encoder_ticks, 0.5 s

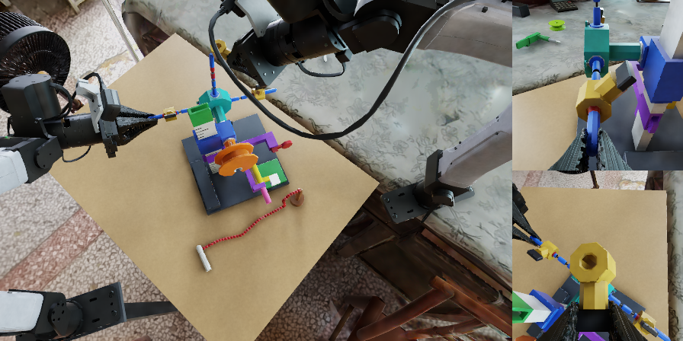R joints 56 88 93 -48 9 17, 261 -59 307, 53 51 -67, 61 -79 -12, 21. L joints -22 91 49 7 60 32, 287 120 175, 3 -96 -28, -100 -3 0, 8. Camera -83 15 709, 36 -10 -93, -32 -95 -2
2681,3051,3111,1504,2145,2241,21,1792,3084,2600,2128,2736,2415,8

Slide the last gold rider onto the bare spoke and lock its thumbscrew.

2687,3056,3112,1531,2153,2242,9,1792,3084,2601,2128,2736,2415,5
